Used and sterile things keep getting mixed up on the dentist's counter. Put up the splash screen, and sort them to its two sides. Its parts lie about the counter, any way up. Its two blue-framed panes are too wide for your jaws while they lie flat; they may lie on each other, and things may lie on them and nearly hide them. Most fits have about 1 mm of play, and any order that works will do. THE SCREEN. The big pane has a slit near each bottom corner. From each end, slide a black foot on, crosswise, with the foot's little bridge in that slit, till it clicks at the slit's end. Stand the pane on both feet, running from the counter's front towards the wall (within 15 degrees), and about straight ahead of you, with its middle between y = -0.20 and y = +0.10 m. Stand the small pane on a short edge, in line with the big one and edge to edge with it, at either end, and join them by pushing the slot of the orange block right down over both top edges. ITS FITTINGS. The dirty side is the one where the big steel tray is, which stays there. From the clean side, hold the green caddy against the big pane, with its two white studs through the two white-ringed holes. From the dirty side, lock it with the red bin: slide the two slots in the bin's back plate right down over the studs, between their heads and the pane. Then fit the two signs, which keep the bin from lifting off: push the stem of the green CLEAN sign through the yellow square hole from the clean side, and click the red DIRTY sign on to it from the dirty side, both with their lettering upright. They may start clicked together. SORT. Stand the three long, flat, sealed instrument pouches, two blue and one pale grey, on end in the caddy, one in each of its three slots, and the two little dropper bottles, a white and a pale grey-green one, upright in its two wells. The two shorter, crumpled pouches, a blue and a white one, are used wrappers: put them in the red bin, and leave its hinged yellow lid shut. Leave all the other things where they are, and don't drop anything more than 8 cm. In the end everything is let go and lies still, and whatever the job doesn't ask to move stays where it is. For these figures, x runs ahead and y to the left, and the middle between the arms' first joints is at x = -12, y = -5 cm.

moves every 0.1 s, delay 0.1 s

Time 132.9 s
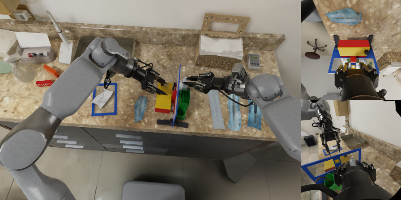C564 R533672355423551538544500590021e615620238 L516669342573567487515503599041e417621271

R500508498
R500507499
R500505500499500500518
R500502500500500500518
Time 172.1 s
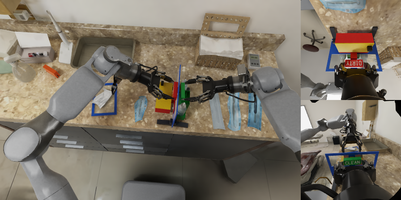C564 R530670340410543505505499600072e618632247 L525669341583555487514502599072e407643278

R499499498
hold
hold
hold
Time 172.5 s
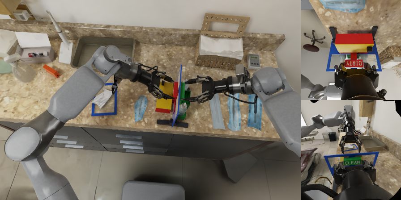C564 R530670340414549510510498599072e618628244 L525669341583554486515502599072e408643278

R498500499 L503500499
R496500499 L505500498
R494500499 L504500498
R494500499
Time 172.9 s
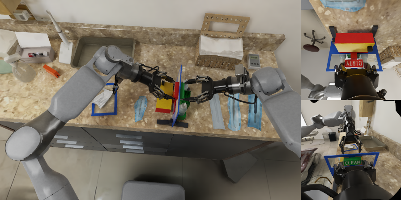C564 R529670340413549510510498599072e618628244 L526669341583555486515502599072e408643278

R496500499
R496500499
R496500499
R497500499
R497500499
R497500499
R497500499
R497500499
R498500499 L500500500
R500500500 L499500500
R499500500500500500515 L499500500500500500514
R499500500500500500515 L499500500500500500514
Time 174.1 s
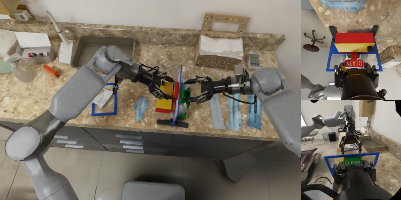C564 R529670340413549510511498599072e618628244 L526670341583554486515502599072e408643278

R499500500500500500513 L499500500500500500512
hold
hold
hold
